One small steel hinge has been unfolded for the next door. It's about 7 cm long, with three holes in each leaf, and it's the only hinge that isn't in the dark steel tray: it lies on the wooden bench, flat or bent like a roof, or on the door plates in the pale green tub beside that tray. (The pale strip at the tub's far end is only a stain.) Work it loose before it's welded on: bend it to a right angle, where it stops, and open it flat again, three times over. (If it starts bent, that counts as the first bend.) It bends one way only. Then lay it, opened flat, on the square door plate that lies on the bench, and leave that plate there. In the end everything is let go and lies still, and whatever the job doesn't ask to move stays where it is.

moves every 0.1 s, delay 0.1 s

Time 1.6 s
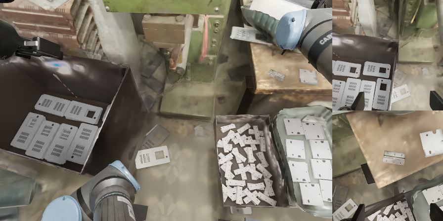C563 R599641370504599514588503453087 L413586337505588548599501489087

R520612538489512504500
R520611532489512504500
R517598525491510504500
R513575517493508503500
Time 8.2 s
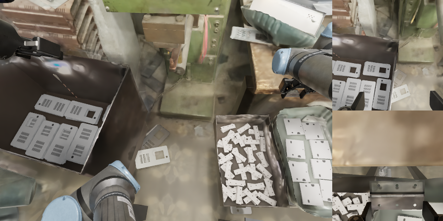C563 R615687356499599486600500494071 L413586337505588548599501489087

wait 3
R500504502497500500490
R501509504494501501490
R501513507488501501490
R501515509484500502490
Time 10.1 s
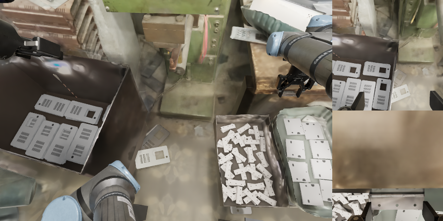C563 R615692360498594465600500493071 L413586337505588548599501489087

R500493506533500497490
R500495506534500497490
R500496505526500498490
R500497505525500498490
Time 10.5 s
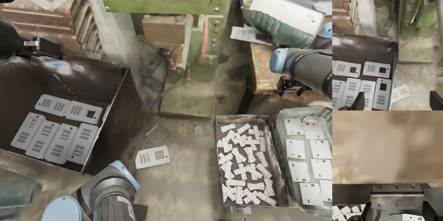C563 R615691361499600490600500493071 L413586337505588548599501489087

R500499505524499498490
R500499504521499498490
R500500504521500498490
R500500504520500498490
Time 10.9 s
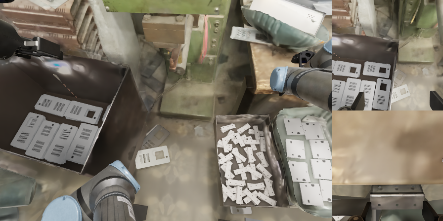C563 R615691362500600510600500494071 L413586337505588548599501489087

R500501504520500498490
R500500504517500499490
R500500504517500499490
R500500504517500499490
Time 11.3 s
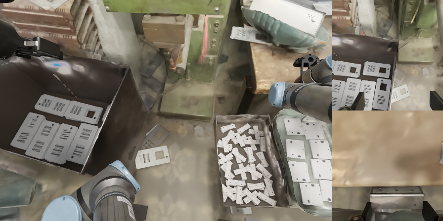C563 R615692363502597525600500494071 L413586337505588548599501489087

R500501504518500499490
R499502502514500499490
R499502501509500499490
R499501501505500500490
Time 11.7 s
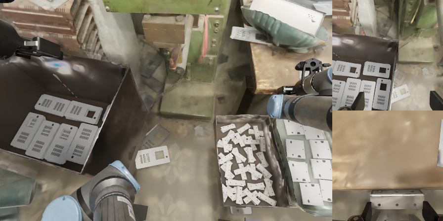C563 R615692364502592538600500494071 L413586337505588548599501489087

hold
hold
hold
hold
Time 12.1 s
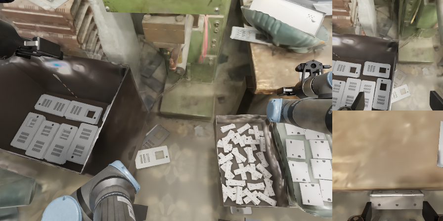C563 R615692364502591541600500494071 L413586337505588548599501489087

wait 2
R500497495499500500490
R499493490498500500490
R499491487497500500490
R500487488499500499490
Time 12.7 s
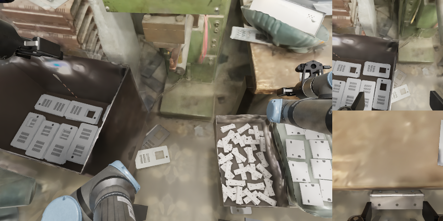C563 R615692363502591541600501494071 L413586337505588548599501489087

R500485492502500499490
R501486500507500499490
R501487507511500499490
R501491515514500499490
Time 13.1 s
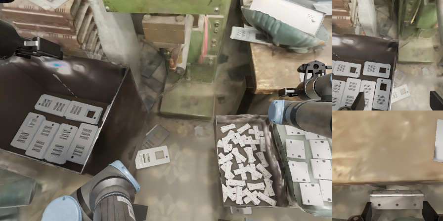C563 R615688361502590543600500494071 L413586337505588548599501489087

R502495519515500499490
R502499517512500499490
R502502519511500499490
R502504519510500499490
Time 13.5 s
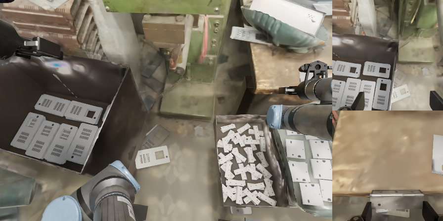C563 R615687365503585552600501494071 L413586337505588548599501489087

R501504516508500499490
R501505514506500499490
R501505512505500499490
R500505506500500500490
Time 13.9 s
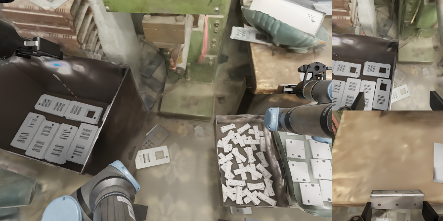C563 R616688369503582558600501494071 L413586337505588548599501489087

R500504501495500500490
R499502495490500501490
R499501490485500501490
R499499490485500501490
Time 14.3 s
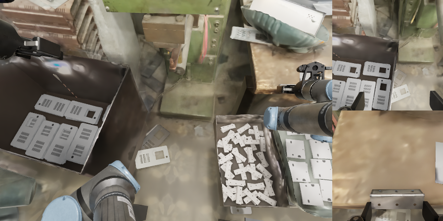C563 R616690369503584554600501494071 L413586337505588548599501489087

R499498489482499501490
R499498489480499501490
R499498490480499501490
R499499490477500502490
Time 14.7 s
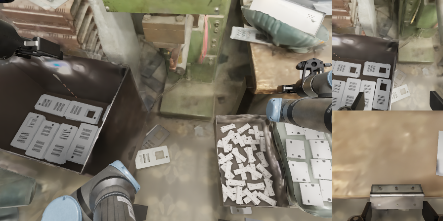C563 R616690366502590543600500494071 L413586337505588548599501489087

R499500491475500502490
R499499493479500502490
R499500493477500502490
R499500494474500502490
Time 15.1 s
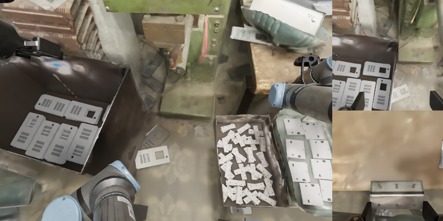C563 R615691364501597525600501494071 L413586337505588548599501489087

R499499495472500502490
R499500495471500502490
R499499497478500501490
R500499498485500501490
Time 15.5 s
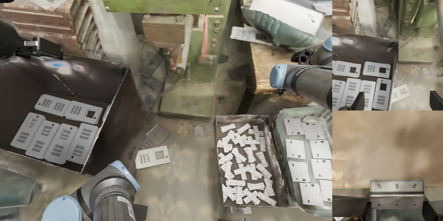C563 R615691363500600503600501494071 L413586337505588548599501489087

R500499499491500500490
R500499499495500500490
R500497498
R500495497
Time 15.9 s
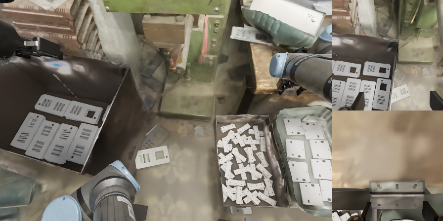C563 R615691363499600494600500493071 L413586337505588548599501489087

R499493494501499500490
R499490493504499500490
R499491494505499500490
R499493495504500500490
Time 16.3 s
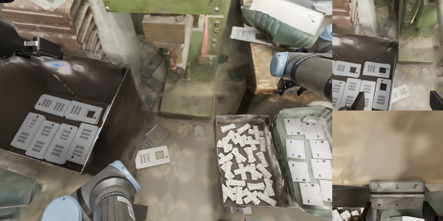C563 R615690361499600494600500494071 L413586337505588548599501489087

R500495497503500500490
R500496498
R500497499
R500497500
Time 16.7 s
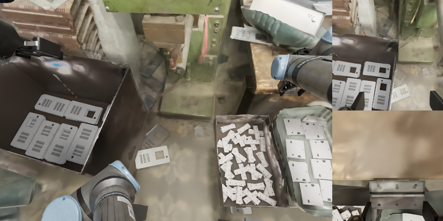C563 R615689360499600496600500494071 L413586337505588548599501489087

R500498500
hold
hold
hold
